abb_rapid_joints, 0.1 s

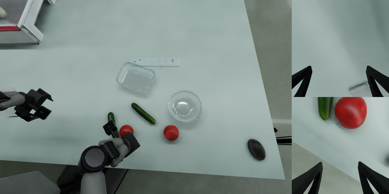R joints -58 78 -65 -132 15 64 -53, 384 -255 125, -1 0 -100, 92 -38 -1, 57. L joints -71 74 -81 -142 4 56 -58, 336 173 140, -1 0 -100, -100 2 1, 89. Torso joints 560. Base. Camera 444 -354 758, 26 21 -94, 50 -86 -6
T_ROB_R: MoveAbsJ [-57.9,77.6,-64.8,-132.4,15.2,63.6,-52.8], vmax, fine, tool0;
T_ROB_R: g_MoveTo 57.4;
T_ROB_L: MoveAbsJ [-70.9,74.4,-81.4,-142.5,4.0,56.1,-58.0], vmax, fine, tool0;
T_ROB_L: g_MoveTo 88.8;
Set_torso [560.0];
Set_base [0.0,0.0,0.0];

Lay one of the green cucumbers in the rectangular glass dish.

T_ROB_R: g_MoveTo 56.6;
Set_base [9.1,-3.4,0.9];
